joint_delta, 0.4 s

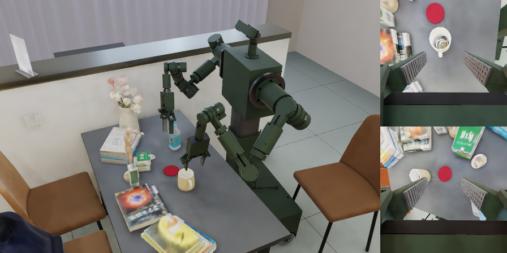R joints 156 -108 49 77 46 -107 -121, 450 -25 209, 12 40 -91, 16 -91 -38, 70. L joints -133 -73 131 -115 -59 116 18, 410 259 181, 1 -26 -97, -100 -7 1, 76. Camera 872 1471 1302, -28 -78 -56, -94 34 0

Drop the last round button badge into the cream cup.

R500500500500500500500502 L476561420464411551510501
